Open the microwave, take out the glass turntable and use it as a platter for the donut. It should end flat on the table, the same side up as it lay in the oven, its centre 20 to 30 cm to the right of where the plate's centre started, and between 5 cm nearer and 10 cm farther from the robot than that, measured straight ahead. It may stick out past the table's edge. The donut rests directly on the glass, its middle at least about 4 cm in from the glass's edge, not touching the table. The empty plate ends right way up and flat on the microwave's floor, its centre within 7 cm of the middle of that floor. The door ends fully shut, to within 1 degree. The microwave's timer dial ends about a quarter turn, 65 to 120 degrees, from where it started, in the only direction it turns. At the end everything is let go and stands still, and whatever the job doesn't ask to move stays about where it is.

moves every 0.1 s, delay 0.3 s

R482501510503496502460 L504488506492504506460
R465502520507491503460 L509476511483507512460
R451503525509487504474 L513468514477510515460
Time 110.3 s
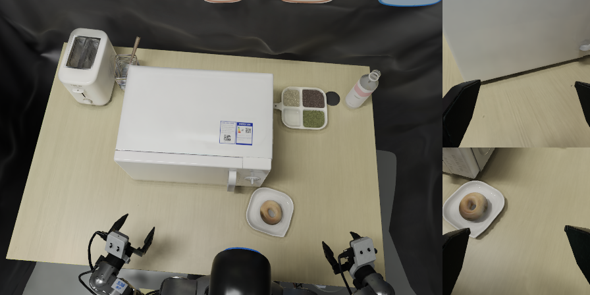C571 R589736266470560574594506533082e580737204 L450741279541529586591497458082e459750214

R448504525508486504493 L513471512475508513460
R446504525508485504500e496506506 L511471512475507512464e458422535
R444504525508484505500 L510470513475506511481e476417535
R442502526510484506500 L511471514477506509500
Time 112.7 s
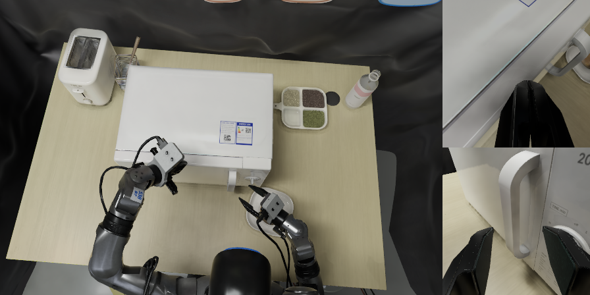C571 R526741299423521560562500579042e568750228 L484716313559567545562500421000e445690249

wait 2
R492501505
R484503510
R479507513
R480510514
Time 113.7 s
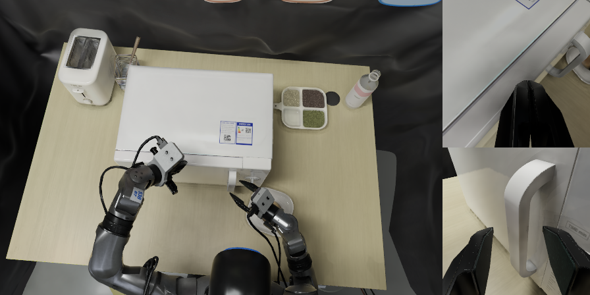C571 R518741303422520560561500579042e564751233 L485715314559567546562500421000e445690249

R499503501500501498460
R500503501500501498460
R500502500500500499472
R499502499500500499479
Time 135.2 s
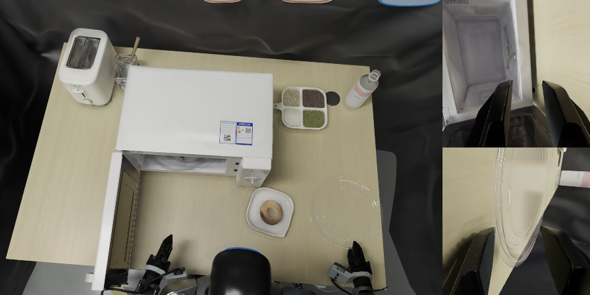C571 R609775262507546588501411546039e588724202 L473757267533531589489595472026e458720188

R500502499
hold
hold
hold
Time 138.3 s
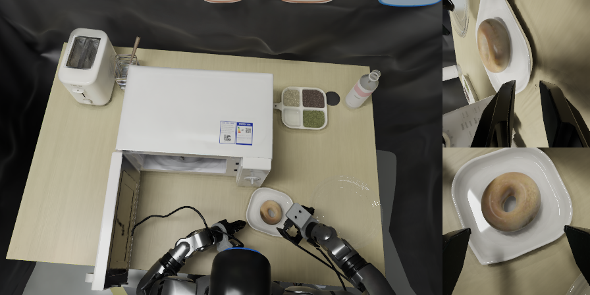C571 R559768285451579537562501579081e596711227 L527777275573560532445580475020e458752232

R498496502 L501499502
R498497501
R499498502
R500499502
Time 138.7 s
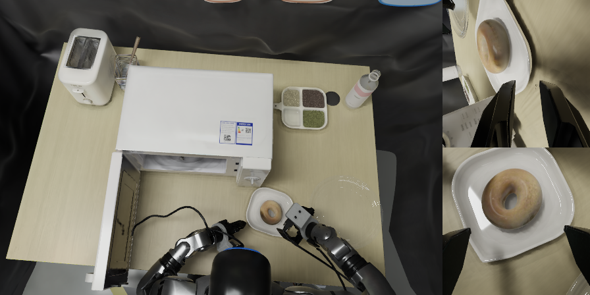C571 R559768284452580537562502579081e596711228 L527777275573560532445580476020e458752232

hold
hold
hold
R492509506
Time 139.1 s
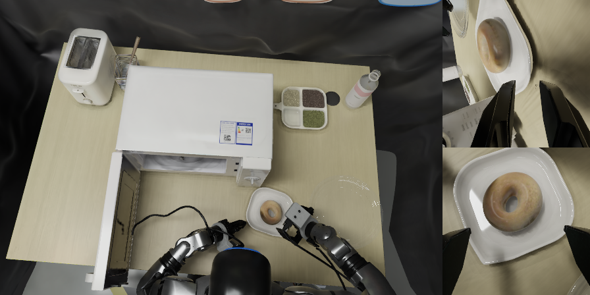C571 R558767285451579537561501579081e596712228 L528777276573560532445580476020e458752232

R484518511
R483524511
R489526508499500497500
R493523506
R495520505
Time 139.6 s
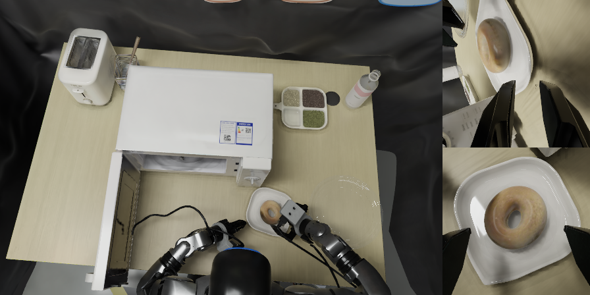C571 R553770288449577538561502579081e595717230 L528777276573560532445580476020e458752233

R495517505
R494516506
R497511503
R500506501
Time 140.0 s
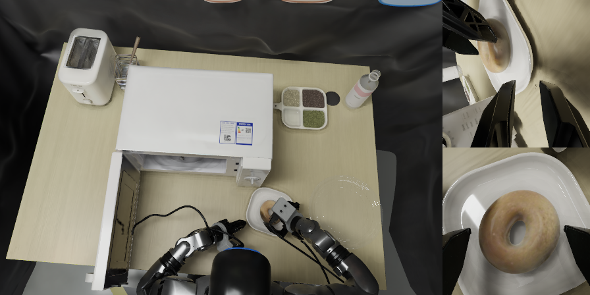C571 R549777290450578537562502579081e592724234 L528777276573560532445580476020e458752233

R500502500500500499483
R499501500500500499483
R499501499500499499490
hold
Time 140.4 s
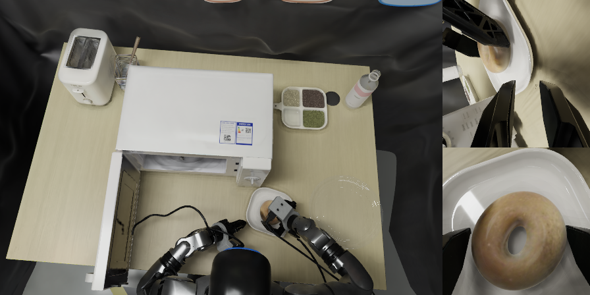C571 R548780291450579537562502579077e590727235 L528777276573560532445580476020e458752233

hold
hold
R499480500500500500506
R499460500
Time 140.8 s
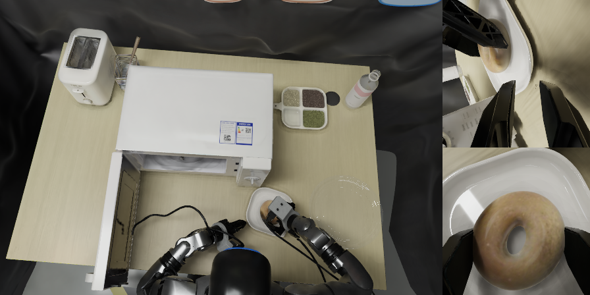C571 R548780292451579537562501578068e590727236 L528777276573560532445580476020e458752233

R498465500
R496482500
R498495500
R500497501
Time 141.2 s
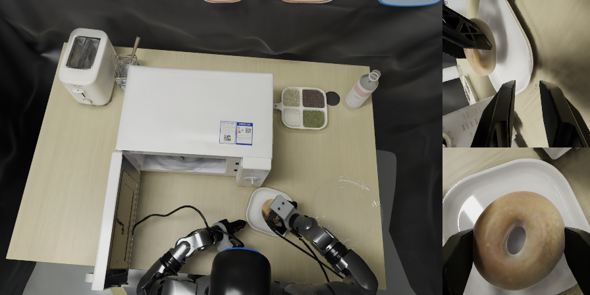C571 R549773292452580537561500579068e592723236 L528777276573560532445580476020e458752233

R500497502
R501498502
R501498501
R501499501
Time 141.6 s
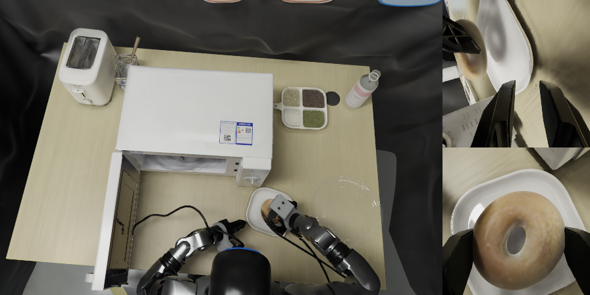C571 R548771291451579537561501579068e592722236 L528777276573560532445580476020e458752233

Re499504498
hold
hold
hold
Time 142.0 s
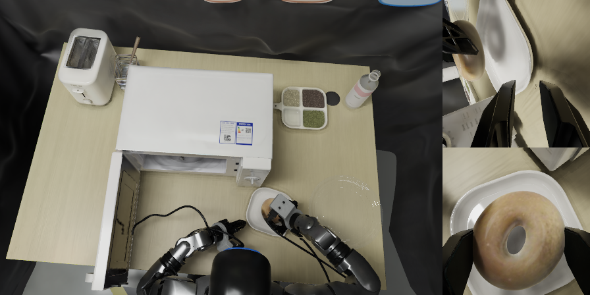C571 R548770291451579537562501579068e592722236 L528777276573560532445580476020e458752233

hold
hold
R521496499500504500500
R542491498500510500500
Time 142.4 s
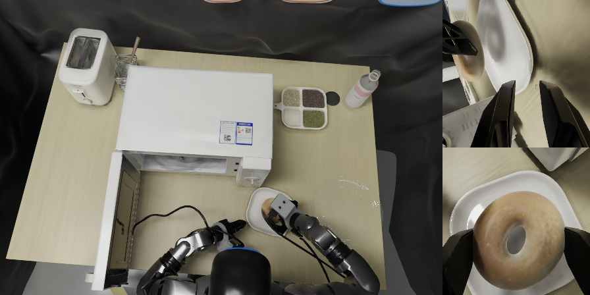C571 R548770292451579537562501578068e592722235 L528777276573560532445580476020e458752233

R557488500501514501500
R555485503502514503500
R556488505503514503500 L502506501
R557492506503514502500 L505512503
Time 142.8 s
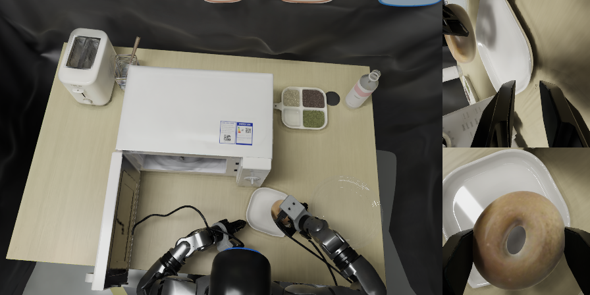C571 R559770290456581539567501574068e594718231 L528777276573560532445580476020e458752233

R559497506503515501500e500501490 L507514504
R562502505502515500500e499509493 L508514504
R565505504502515499500 L509509504
R567507502501515498500 L510505504
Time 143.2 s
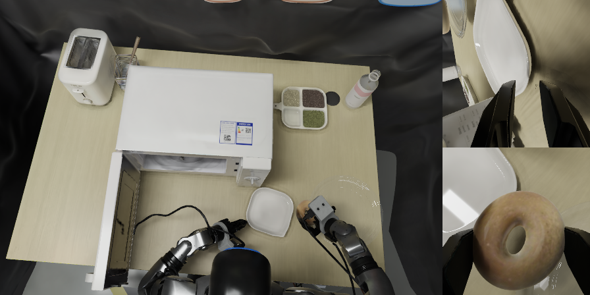C571 R579768289461580546579502562068e596712225 L529779277573560532445580476020e459753233

R564509501501515499500 L511502504
R562511498500514499500 L510503504
R544516495498510499500 L506503503
R529518492497507498500 L502502501
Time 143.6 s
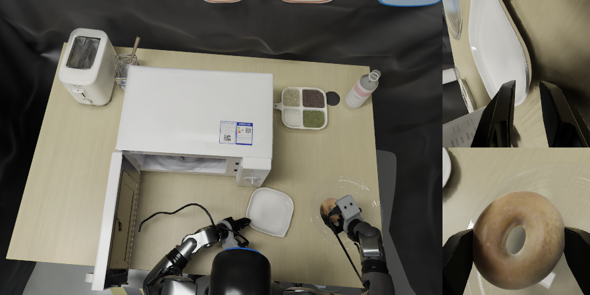C571 R600770291469578554588502548068e595716225 L532782278574560532445580477020e462754235

R513520493498503498500
R508519495
R505512497499500499514 L500500500500500500480
R505505496499500499514 L500500500500500500480
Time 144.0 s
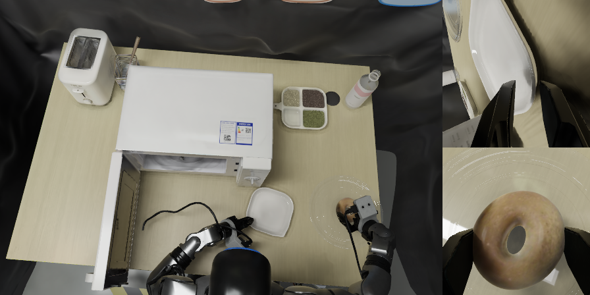C571 R612775291475578557593502538068e593722229 L534782279573560532444580477020e464755236

R505501496499501499509 L500499500500500500493
R503501497
R503501497 L500499501500500499495
R503501497 L501499500500500499495
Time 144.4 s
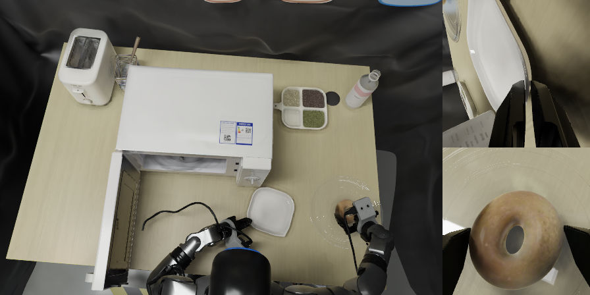C571 R613778291475578557593502538080e592725231 L534783279573561531444579477005e464755236

R503501497 L501498500
R502501498
R502500499
R503487497
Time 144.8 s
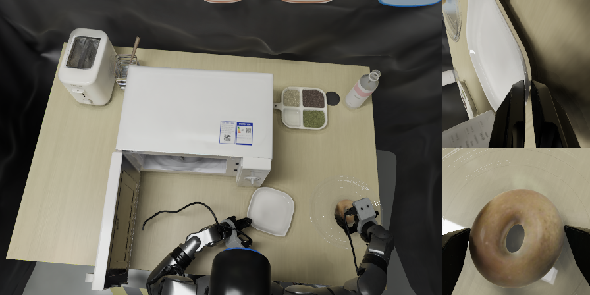C571 R613779291475578557593502538081e592724231 L534782279573561531444580476005e464755236

R503475495
R500465497 L500490501
R497462502 L500480501
R496474504 L500472500
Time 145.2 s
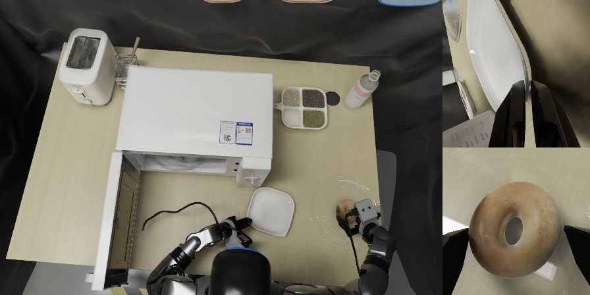C571 R615777288477580555593501537081e593722230 L534782279573560531444580476005e464755236

R496487505 L500470500
R497495504 L500480501
R500496503 L500491501
R500497503
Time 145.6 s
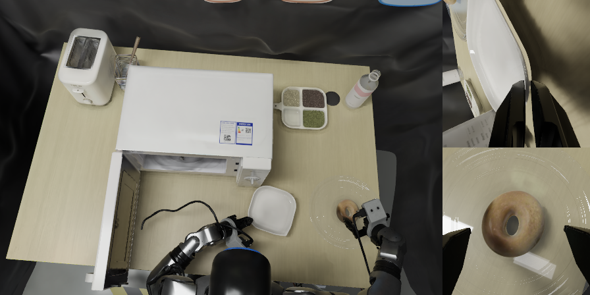C571 R616767287477580555593501537081e595715226 L534776279573560531445580476005e464754237

R500497503
R500497503
R500498502
hold
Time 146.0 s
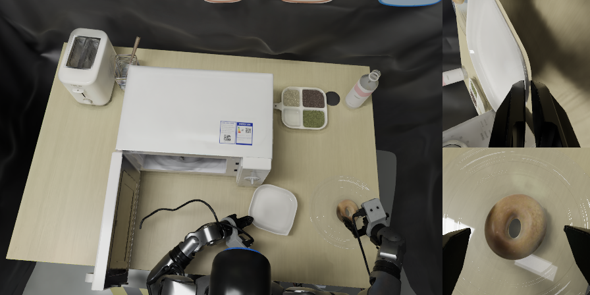C571 R615767288476579556593502537081e595715226 L534772279573560531445580476005e464754238

hold
hold
R486496501505500502460 L484499490
R473493501510500503460 L467497480
R462488504514498505460 L451495484500497500496
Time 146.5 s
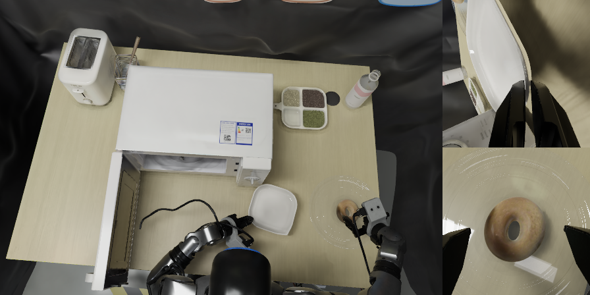C571 R615766288476579557593501537081e595715225 L534772279573560531444580476005e463754237

R460482511517498505477 L447490494502495498496
R460481510517499505490 L444489504502491498496
R460482508517499505500 L443490507502490498495
R460482508517499505500 L448488511502487498495
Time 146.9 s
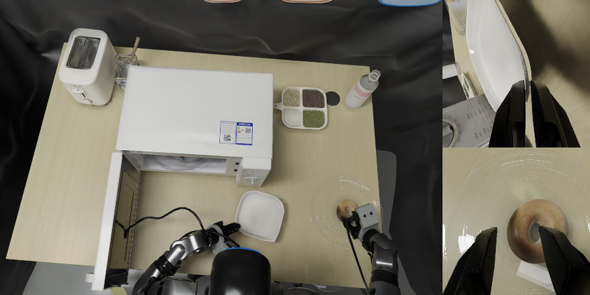C571 R607766286474573563593502536032e595713219 L521773274571562533444578473005e454749229

R460484506517499505500 L451489511501485498495
R460485505516499505500e492517481 L458489513501481499495
R460486503516499504500e490520482 L462490512501479500496
R461487502515499503500 L466489512502478501495
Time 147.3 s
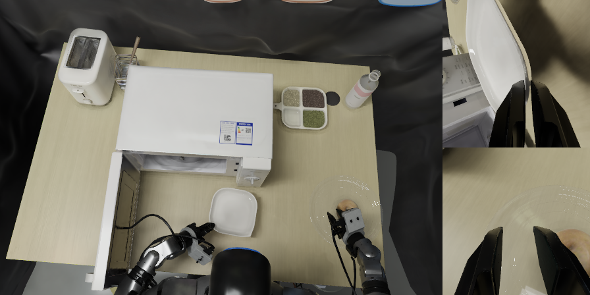C571 R594761287470558575593501537026e594713212 L502770275567561542449579467005e443738220

R461488500515498503500 L467488511502477501495
R459490499514498504500 L469490515501477501496
R458490498514498504500 L470492519500477501496
R457488499514498504500 L475495532499478501496
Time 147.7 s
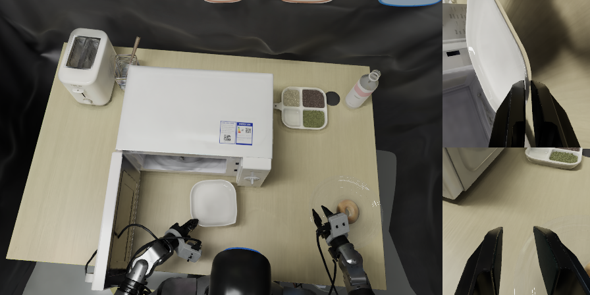C571 R582756288467541585593500536026e591719207 L490766279556560558460580456005e443734213

R456489498514498504500 L479498543499479502496
R469493498509498503500 L485503552498481501496
R482496497505498501500 L485511553496482502496e513526549
R491499497 L488514553495486503496e514519551
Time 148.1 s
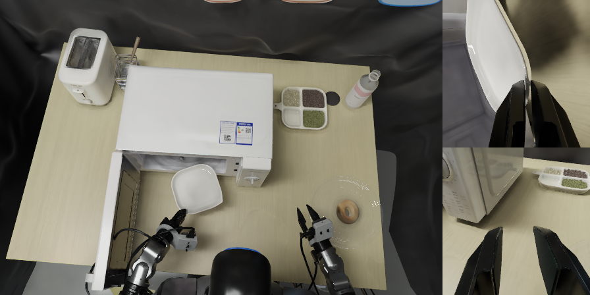C571 R570752288466524591594499535026e587726204 L482762289539558572473582449005e446737213

R492499497 L491516551495490503496
R493499497 L493516550495493504496
R493499497 L495516550496495503496
R494499498 L494516543496496504496
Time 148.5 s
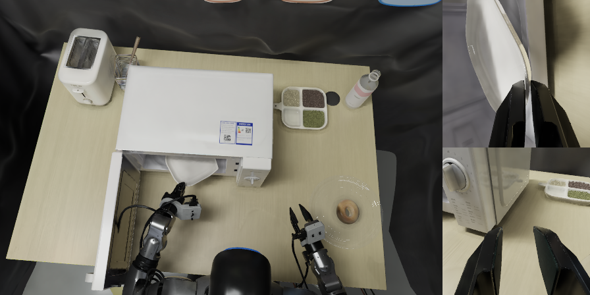C571 R565751288465518592593498536026e585729203 L480761310527557578484582446005e450746231

R497500498 L494517536497497503496
L494518520498498503496
L493517509499498503496
L493510503500499503496
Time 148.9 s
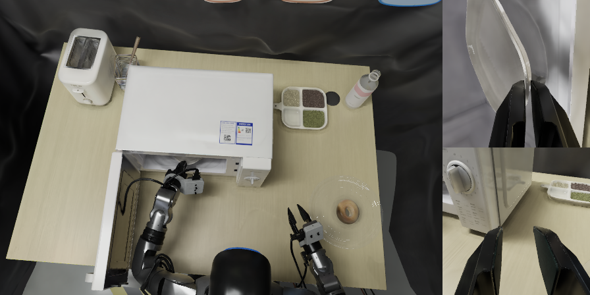C571 R564751288464517592593498537026e585730203 L481765328523560577486580442005e454746247

L494503503
L494501502501499502514
L494499502501499502512
L494499502501499502508
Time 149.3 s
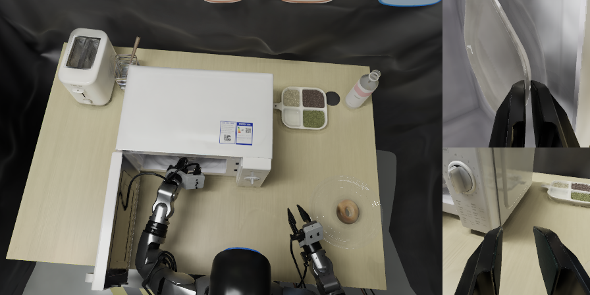C571 R564750288464517592593498537026e585730203 L480770331522561576486579441005e456746250

L493500501
L494500501
L496499501
L497500500
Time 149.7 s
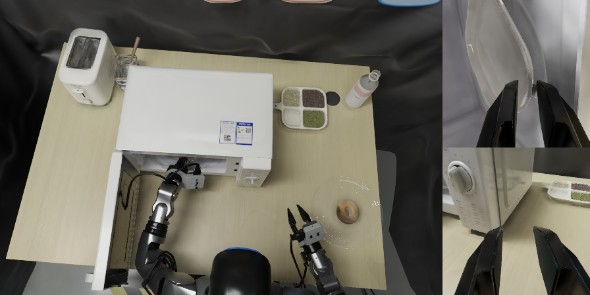C571 R564750288464517592593498537026e585730203 L480770331522561576485579441016e456746250

hold
hold
hold
hold
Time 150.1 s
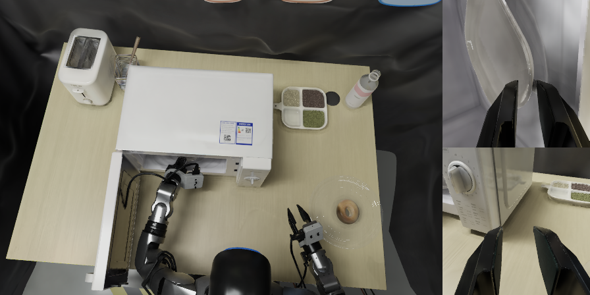C571 R564750288464517592593498537026e585730203 L479770331520561577485579441016e455746250

L496490488
L493480475
L493469464503500496484
L495461460506499492484
L494456453510498487500
L494451448514497483500
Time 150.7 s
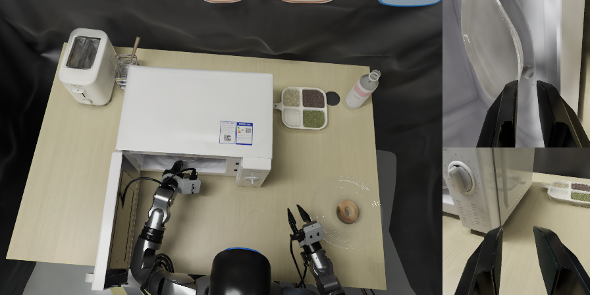C571 R564750288464517592593498537026e585730203 L476767325519562576483578440010e453746244

L493449445516497481500
L493447446517497480500
L490446450514497481500
L488445454511497482500
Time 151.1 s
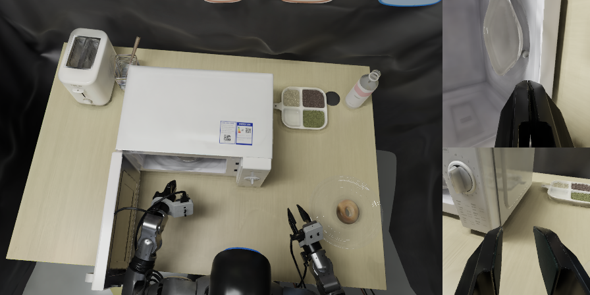C571 R564750288464517592593498537026e585730203 L473755307524552582498585447000e449745225

L483444462504497482500
L479445467497497482500
L473444476489496481500
L467444482483495480500
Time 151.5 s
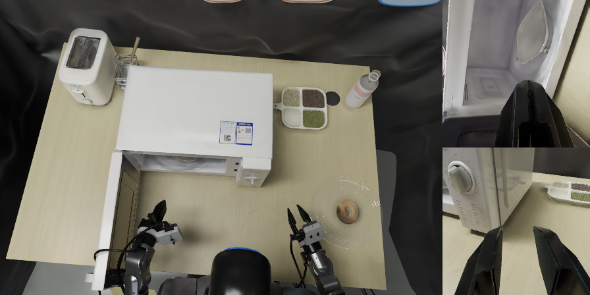C571 R564750288464517592593498537026e585730203 L468737289528533590521590461000e452740205

L462450489479492478500
L457455492478489477500
L457467494477486477500
L456475496478484478500
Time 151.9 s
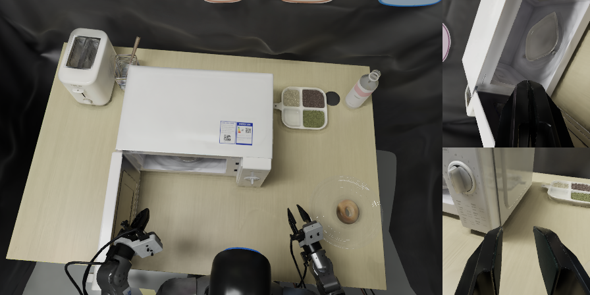C571 R564750288464517592593498537026e585730203 L459717282532539586537579451000e445727203

L458490498478481479500
L459500500478479479500
L460509501478478480500
L460513502478477481500
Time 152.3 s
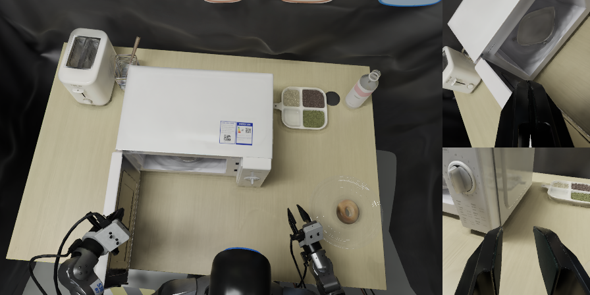C571 R564750288464517592593498537026e585730203 L446707282532555578560552439000e438711209

L460515502478477482500
L460515501478477482500e501475525
L471525499486483488500e501488509
L484534498496490493500
